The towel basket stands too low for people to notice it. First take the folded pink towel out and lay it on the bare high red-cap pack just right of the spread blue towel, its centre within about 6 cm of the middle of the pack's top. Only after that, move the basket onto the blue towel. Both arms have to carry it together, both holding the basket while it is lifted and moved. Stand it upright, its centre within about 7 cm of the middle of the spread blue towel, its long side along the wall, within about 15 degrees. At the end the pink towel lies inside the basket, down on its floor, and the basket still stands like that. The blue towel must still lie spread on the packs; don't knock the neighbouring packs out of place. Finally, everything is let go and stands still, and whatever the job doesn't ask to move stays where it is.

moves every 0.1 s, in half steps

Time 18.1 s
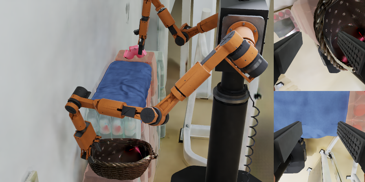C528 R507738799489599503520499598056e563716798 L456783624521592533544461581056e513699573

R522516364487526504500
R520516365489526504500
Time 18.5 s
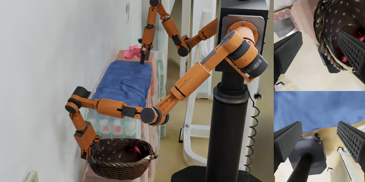C528 R511741771485599496540509591056e565723776 L456783624521592533544461581056e513699573

R521516363487528504500
R522516364487528504500
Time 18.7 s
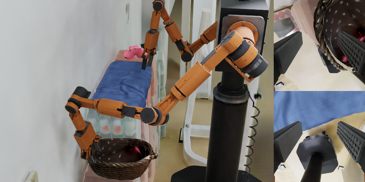C528 R514743757484598493550514585056e569726764 L456783624521592533544461581056e513699573

R522514364487526504500
R522514364487526504500
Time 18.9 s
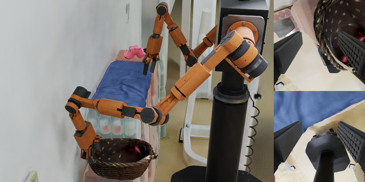C528 R516744743481598490558519579056e574727752 L456783624521592533544461581056e513699573

R521514363487526506500
R521514363487526506500e557510428
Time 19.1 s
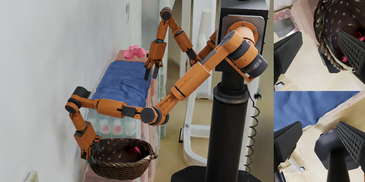C528 R518746729478597488566524571056e580728742 L456783624521592533544461581056e513699573

R524514364487526504500e553508442
R520518369489524504500
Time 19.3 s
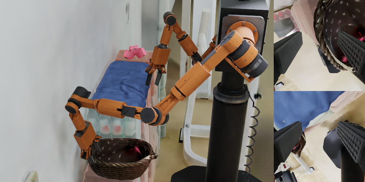C528 R520747715474596486573529563056e586729736 L456783624521592533544461581056e513699573

R520524367489524504500
R513538374490522504500e562506459
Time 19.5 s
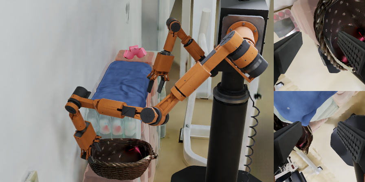C528 R522750701472595484578532554056e594729729 L456783624521592533544461581056e513699573

R510550381490520504500e548510482
R500564394492514503500
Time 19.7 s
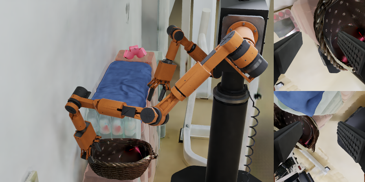C528 R521756689469594484581535547056e599730727 L456783624521592533544461581056e513699573

R497576401494512503500
R493584410494512503500e521508503
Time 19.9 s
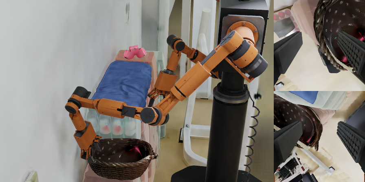C528 R521765679467593483583537542056e603731725 L456783624521592533544461581056e513699573

R492590414496508501500e500508514
R488586427498506500500
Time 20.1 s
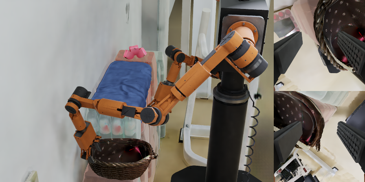C528 R520775671467593483585537538056e604731726 L456783624521592533544461581056e513699573

R489578433496508503500
R494554450496506503500e481502509
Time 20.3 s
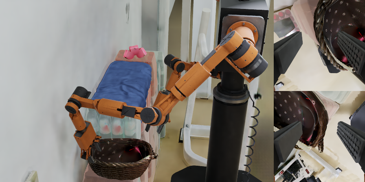C528 R519782664466592482585539535056e603731726 L456783624521592533544461581056e513699573

R497534470e469504519
R494514491
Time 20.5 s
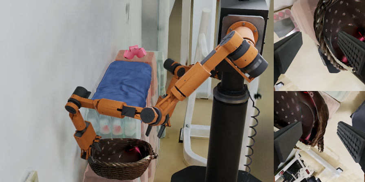C528 R519785661465592482585539535056e601732727 L456783624521592533544461581056e513699573

R498502498
hold
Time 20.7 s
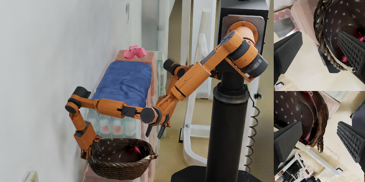C528 R519785661465592482585539535056e600732728 L456783624521592533544461581056e513699573

hold
R497514496 L501512506
R495526495 L502522512
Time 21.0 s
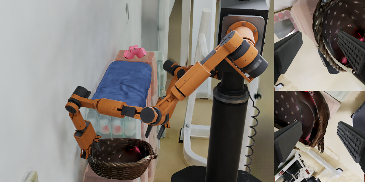C528 R518786661465592482585539535056e600732728 L456783626520592534545461580056e513699574

R491542493 L505540519
R486554490500502500500e467502522 L508552525
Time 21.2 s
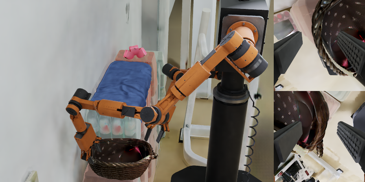C528 R518791660465592482586539534056e599732729 L456788628520592534545461580056e513700576

R484554491e458500525 L510552525
R479548495 L510548521
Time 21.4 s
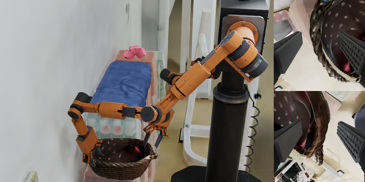C528 R516797659465592482586539534056e595732731 L457793631520592534545461580056e513701579

R483538495 L509540515
R487530496 L508532511
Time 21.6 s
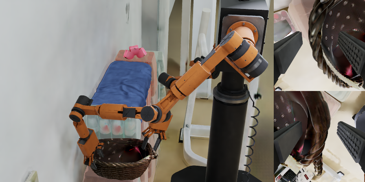C528 R514801659465592483586539534056e594731731 L458797632520592534545461580056e513702581

R493514497500500500460e481496507 L505516505500500500460
R498502498500500500460e483498507 L502504502500500500460
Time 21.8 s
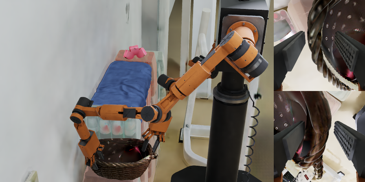C528 R514802658465592482586539534037e593731732 L458798632520592534544460580038e514702581

R498500500500500500460 L500500500500500500460
R500500502500500500473 L500500500500500500472
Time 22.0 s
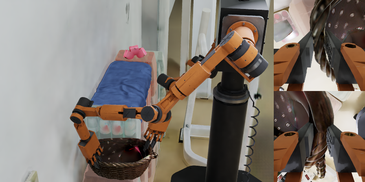C528 R513802658465592483586539533018e592731732 L458799631520592533547462580016e514702581

R500500500502500500483 L500500500500498500484
R500500500502500500483 L500500502500498500484
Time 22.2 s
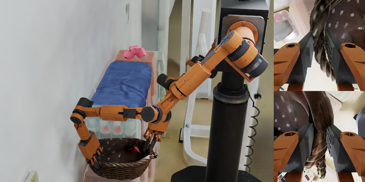C528 R513802658465592483586539533017e592731732 L458799631520592533546462580016e514703581

R500500500500500500483 L502500502500498498484
hold
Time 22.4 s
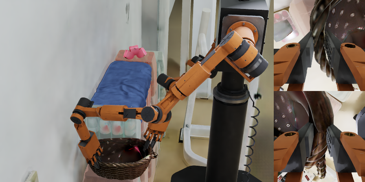C528 R513802659465592483586539533017e592731732 L458799631520592533546462580016e514703581

hold
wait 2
R500486500 L500486500
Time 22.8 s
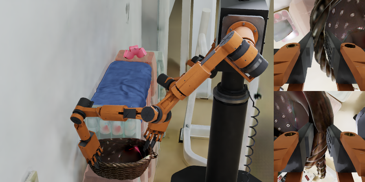C528 R513801659465592483586539534017e592731732 L459799631520592533546462580016e514703581

R500470500 L500470500
R498452502500498500490 L502452498
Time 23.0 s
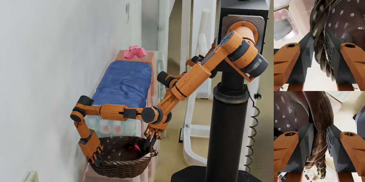C528 R513797659465592483586539534017e591731732 L459795631520592533545462581016e514703579

R499440504e470496515 L502440498500498502490
R497418509500494500490e459492521 L504420497500494502490
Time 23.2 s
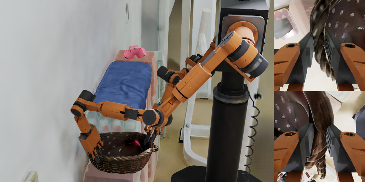C528 R513790659466592483585538535017e588730733 L459788631520592533544462581016e515703575

R496400515500490500490 L506402497502490500490
R493388517500490500490 L505390495502490500490
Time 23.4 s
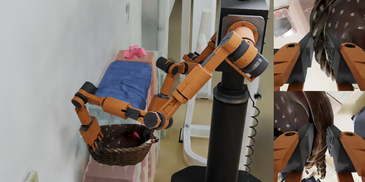C528 R513779661466592482584538539017e584729735 L460777630519592534541461583016e516703571

R495384517500490500490 L506386497502490500490
R494380515500490500490e434466507 L506384497502490502490
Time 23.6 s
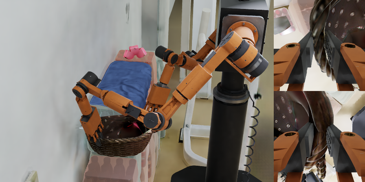C528 R512767663467592481582538543017e578726735 L461765630518592535537461584016e515701568

R493382517500490500490e426458508 L506384497502490502490e494486491
R493384528502488500490 L507386503500488502490e492486501
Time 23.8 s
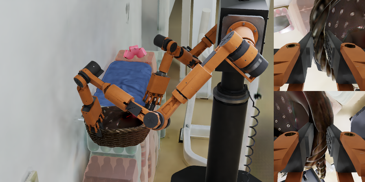C528 R512754665468593480580538547017e571721736 L462753630516592536533460586016e515700567

R492386536502486500490 L510388510500486502490
R490402559500482500490 L513404530502482502490
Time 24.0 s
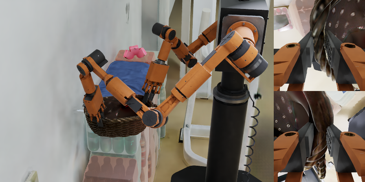C528 R511743670470593478577537552017e565717738 L464742632514592537528460588016e513698568

R487418581500478500490e436470566 L518420546502478502490
R487444602500476500490e446482590 L521444561502476502490
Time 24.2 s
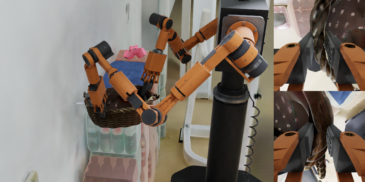C528 R510735679472593475572537558017e559715745 L466734637511592538520460590016e513699570

R485464612500476502490 L522462571500476502490
R485482616500476500490 L524482579500476502490
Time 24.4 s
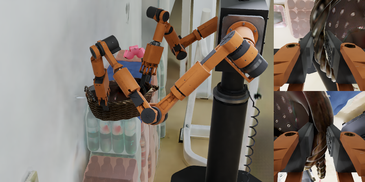C528 R508732690474593473566538565017e556714755 L469731645507592539511460591016e513700575

R486494620500476500490 L524492583500476502490
R484498620500476500490 L525496585500476502490e514530573
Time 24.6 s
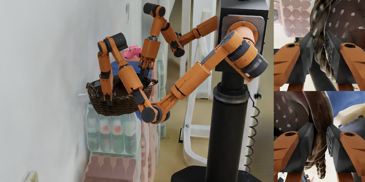C528 R507731703476592470560538571017e555715765 L472731653503592540502460592016e514703581

R482500621500474500490 L525498587500476502490e517530578
R480500621500474500490 L526498591502476502490
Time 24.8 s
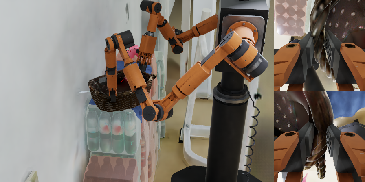C528 R505731715479592468552538576017e555715776 L475731663500592540494460592016e516706590

R480500619500474500490e510498582 L526498591500476502490
R478498621500474500490e510494573 L528500593500474502490
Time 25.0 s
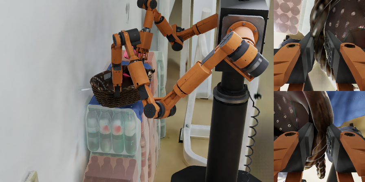C528 R502731727482592466544539581017e556714784 L479731672496592539485461591016e518707597

R480500619500476498490 L528498595500474502490
R478500619500476498490 L527498597500474502490
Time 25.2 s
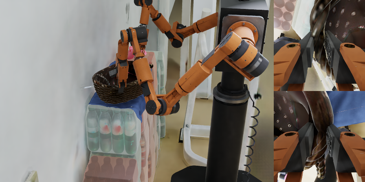C528 R500731739485592464536539585017e556712793 L482731682492592539476461589016e520708606

R476500620500474500490 L527498599500474502490
R474498620500474500490 L527496601500474502490
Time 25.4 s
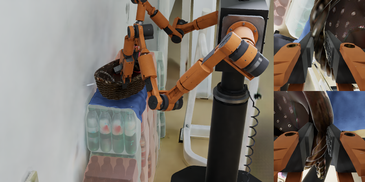C528 R497731752489592463527539588017e557709801 L486731693489592538467461586015e522708615

R474498622502474500490 L528496605500472502490e509480567
R472498620502474500490e495460552 L530496606501472504490e505470566
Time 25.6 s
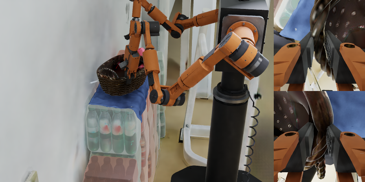C528 R494731764493592462516539591017e557705808 L490731705485592536457461582015e524706623

R472498620500474500490e491456544 L529496609499474504490
R474500610500476498490 L526496605498474502490
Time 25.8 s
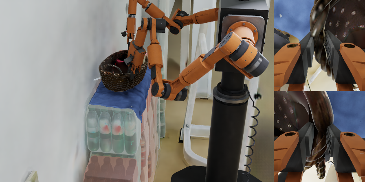C528 R491731775496592461506539592017e556700813 L493731716481592534449461577015e525703631

R475502604502478498490 L523496600501476504490
R477516581502484500490 L511510577501484504490e474444525
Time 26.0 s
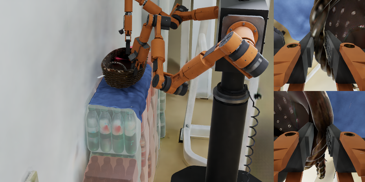C528 R489731785500592461498539592017e554695817 L496731726478592533443461572015e525698637

R480528562500490500490 L498522557499490504490
R488534539e497500494 L491528532498494502490
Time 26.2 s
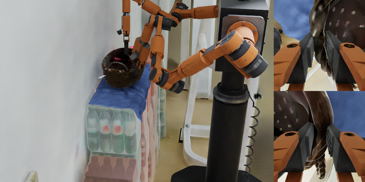C528 R487734790501592461495539592017e554694818 L497734732477592532441461570015e523693638

R493534519e500512486 L488528514
R497530509 L488526502
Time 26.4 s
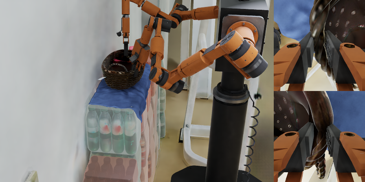C528 R487737791501592461495539592017e554695816 L496737733477592531441461570015e523693638

R499524506 L490520500
R501514504502502498532 L492508499500500502533
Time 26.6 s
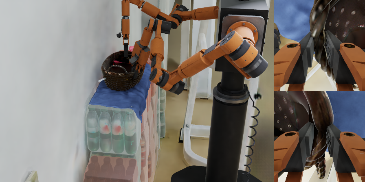C528 R486739792502592461495539592018e555695816 L496739733477592532440461570017e523694638

R501506504502502498532 L491500497500500502533e506510501
R501502506502502500528 L491498497499502504529e506508501
